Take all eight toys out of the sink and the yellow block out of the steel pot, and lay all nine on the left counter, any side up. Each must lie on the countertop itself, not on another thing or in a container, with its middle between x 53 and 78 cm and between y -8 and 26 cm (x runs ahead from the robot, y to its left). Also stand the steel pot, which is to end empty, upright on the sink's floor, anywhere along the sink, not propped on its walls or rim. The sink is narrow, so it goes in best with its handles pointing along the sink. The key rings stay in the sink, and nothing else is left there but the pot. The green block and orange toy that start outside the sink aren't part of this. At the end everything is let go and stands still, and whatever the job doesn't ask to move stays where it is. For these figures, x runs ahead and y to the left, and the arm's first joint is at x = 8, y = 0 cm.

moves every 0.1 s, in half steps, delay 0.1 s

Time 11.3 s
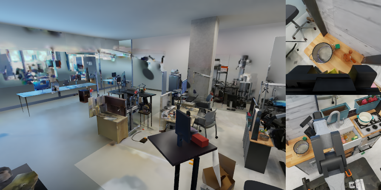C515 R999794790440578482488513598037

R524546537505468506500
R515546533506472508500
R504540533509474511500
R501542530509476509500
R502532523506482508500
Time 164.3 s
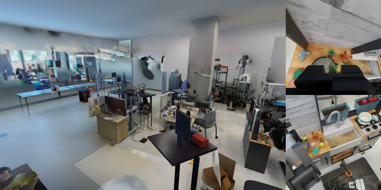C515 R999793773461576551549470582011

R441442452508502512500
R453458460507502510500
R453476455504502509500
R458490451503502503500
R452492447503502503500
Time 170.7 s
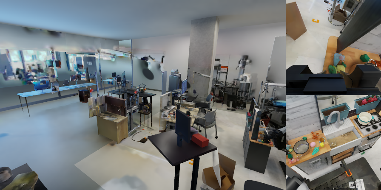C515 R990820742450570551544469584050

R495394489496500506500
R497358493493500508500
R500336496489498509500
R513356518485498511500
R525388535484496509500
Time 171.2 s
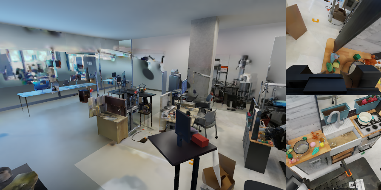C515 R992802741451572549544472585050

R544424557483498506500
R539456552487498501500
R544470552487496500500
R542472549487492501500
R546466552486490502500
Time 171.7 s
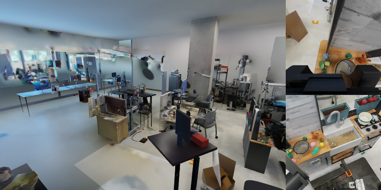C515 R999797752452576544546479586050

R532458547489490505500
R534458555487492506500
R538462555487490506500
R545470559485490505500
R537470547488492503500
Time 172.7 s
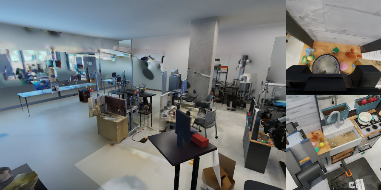C515 R999799775453583531547494588050

R543476546488490503500
R549480550486488504500
R540478543489490505500
R541482547489490505500
R545488545488490503500
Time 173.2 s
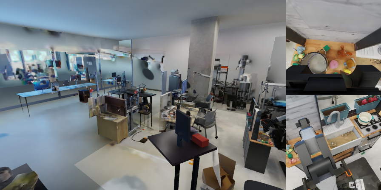C515 R999800787453585524547501588050

R546492552486490504500
R532490547492490506500
R531498554492490506500
R540514548490490502500
R548526553487490501500
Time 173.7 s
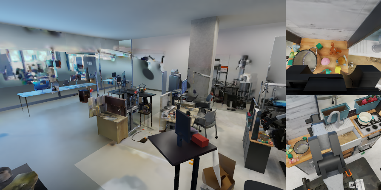C515 R999799798452586517546508589050

R543524542489492501500
R543522546492492502500
R542520549493490503500
R545522554493490503500
R541520545493492503500
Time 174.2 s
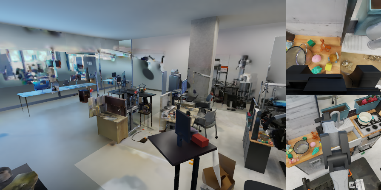C515 R999804808453587512545513588050

R541526541495492503500
R536532536496492502500
R539538537496490502500
R547542540496492500500
R549552544496494500500
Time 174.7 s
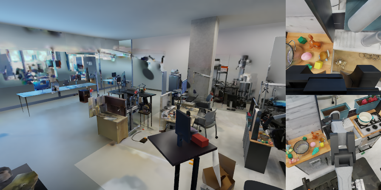C515 R999810818453588508545516588050

R544556544498494501500
R538554535498494501500
R528542522496492502500
R513536514497492503500
R502532510500494504500
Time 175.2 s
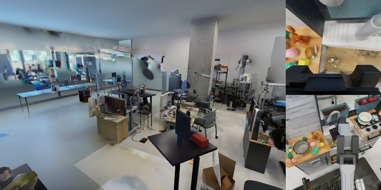C515 R999820824454589506545517588050

R501530506500494504500
R502528504
R500522504
R501518506
R499518507
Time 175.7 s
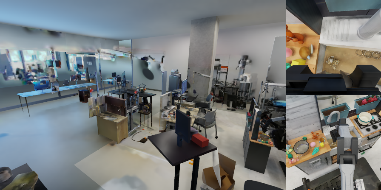C515 R999825825454589505544518588050

R498518505
R499522503
R501518502
R501512502
R499506503
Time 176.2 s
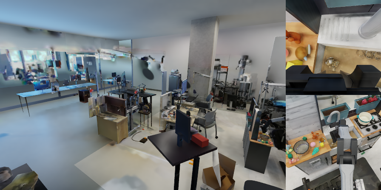C515 R999828825454589505544518588050

R498502505
hold
hold
R504504500
hold
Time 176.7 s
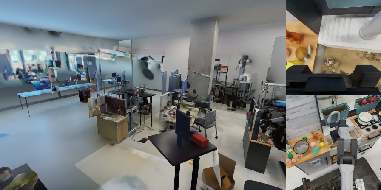C515 R999829826452588505542518589050

hold
hold
hold
hold
hold
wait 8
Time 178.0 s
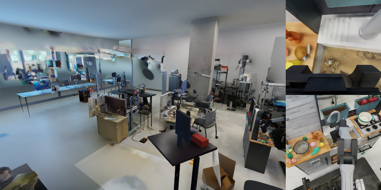C515 R999829826452588505542518589050

hold
hold
R486514493502500504524
R474530486504498509524
R468544479505500515513
R471544476502504519500
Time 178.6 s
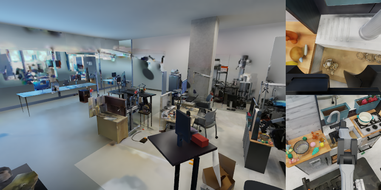C515 R999835826448585509541515590075

R469526477501504517500
R471512485500504515500
R471504494502502514500
R472502497501502513500
R478506495500502509500
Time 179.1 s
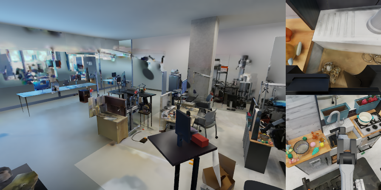C515 R999841825441579514542516589074

R485512491
R490522487
R493526485
R494524492
R490514502499502503500
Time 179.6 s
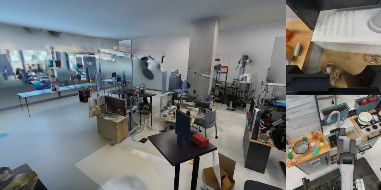C515 R999844824440579514543517589074

R487500510
R487500506
R485498505
R486498504
R486498504
R486498504
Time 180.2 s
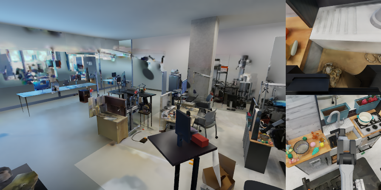C515 R999845824440579514543517589074

R488498503
R493498503
R494498501
R496498500
R496498500
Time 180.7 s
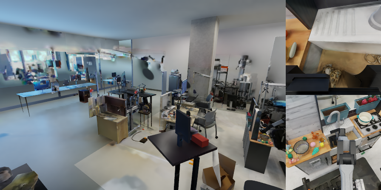C515 R999845825439578514544518588074

R496498500
hold
hold
R500500500500500500495
R503500501500500500495
R503500503500502500492
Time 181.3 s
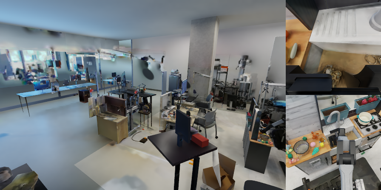C515 R999845825439578514543518588069

R503502503500502500492
R503502501500500500492
R503502501502500499492
R503502503502500499495
R504502500500500500492
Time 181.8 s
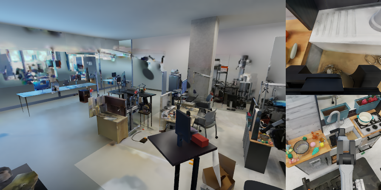C515 R999845825439578515543517588053

R506502499499500498495
R506502499499500498495
R504502498499500498506
R504502498
R504502498
R504502498
hold
R496472511503498501500
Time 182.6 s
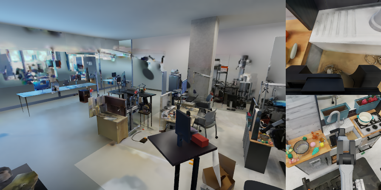C515 R999845825439578515543518588052

R491440519506498504500
R490418522508494503500
R489396523509490505500
R486362526511484506500
R483336530512478508500
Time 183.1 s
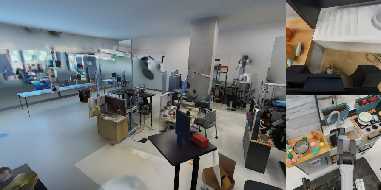C515 R999841823441580510542519589052

R482362533515482509500
R478352530517478512500
R483344516515474509500
R473356490513472509500
R457368482519472513500
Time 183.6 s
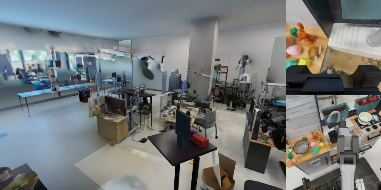C515 R999823821441581501530521593052

R453388460517474512500
R458422431510474508500
R463444416504476505500
R473452411503478503500
R479450446507486506500
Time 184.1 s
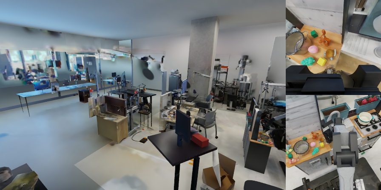C515 R999813810440580494515518597052

R483464457508490507500
R487476462508492507500
R494486459505494506500
R494496468504494505500
R491494484505496506500
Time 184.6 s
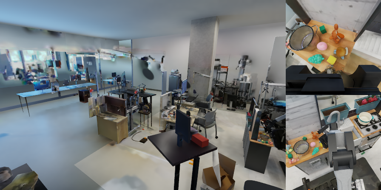C515 R999816798441580491510519598052

R487492501508498507500
R492490502505498506500
R496498495
R499504494
R498510492
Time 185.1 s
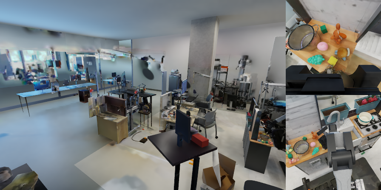C515 R999817798439579493508516598052

R501516488
R505522487
R506526484
R506526484
R506518484
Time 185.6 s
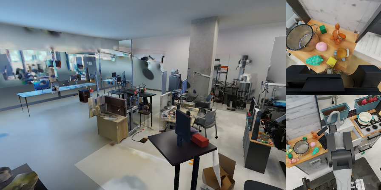C515 R999819799438578493508515599052

R505512487
R503506488
R503506488
R503506488
R503506488
R502504490
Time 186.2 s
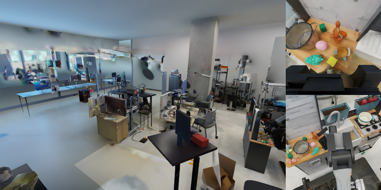C515 R999821798438578493508516598052

R497500495
hold
hold
hold
hold
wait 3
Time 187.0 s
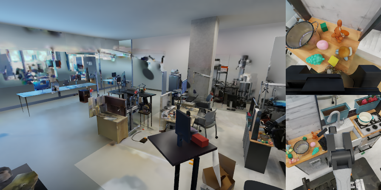C515 R999821797438578492507516598052

R501498502500500500522
R501498502500500500522
R501498502500500500513
hold
hold
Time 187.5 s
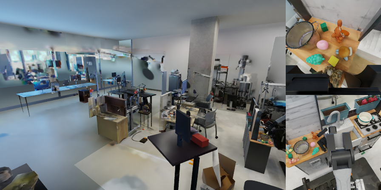C515 R999821797438578492507516598075

hold
R495472509503500503500
R490446516504500505500
R486424517507500506500
R482404524510500507500
R461378525518498510500
R447368518523496511500
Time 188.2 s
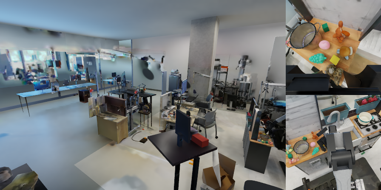C515 R999815797439579491507517598074

R428394500524494509500
R418422485523496507500
R418448480521498503500
R419458482518502501500
R419460487516506501500
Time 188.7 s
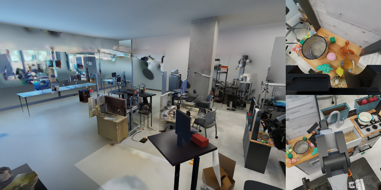C515 R999806790437577493498508600074

R418460494515508504500
R425470490510510502500
R436480490506510499500
R447490491503510497500
R471502498500510496500
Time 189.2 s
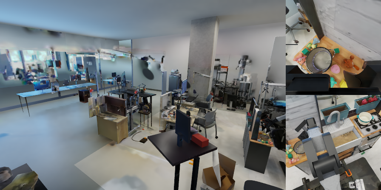C515 R999799784436576496496501600074

R475506503501510497500
R476506505501510497500
R473502504501510497500
R472500502502508499500
R478498501502508499500
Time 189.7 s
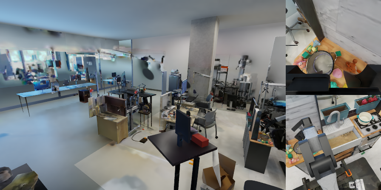C515 R999801782436577497497502600074

R485506507502508499500
R487512510502508499500
R486516513502508499500
R485516511502508499500
R485508511503506501500
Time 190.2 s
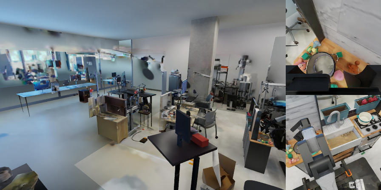C515 R999803781437578497498503600074

R486500513504506500500
R486494513505506502500
R486492513505506502500
R488494512503506501500
R488494512503506501500
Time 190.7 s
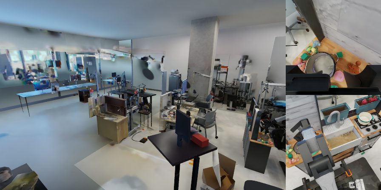C515 R999804781437578497498502600074

R492496510
R498502505
R501506502
R500504500
hold
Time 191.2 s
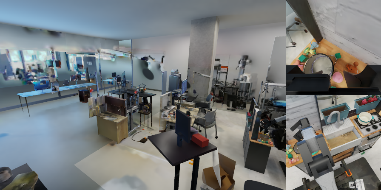C515 R999804783437578500501501600074

hold
hold
hold
hold
R497514497500500500495
R491528495500502500495
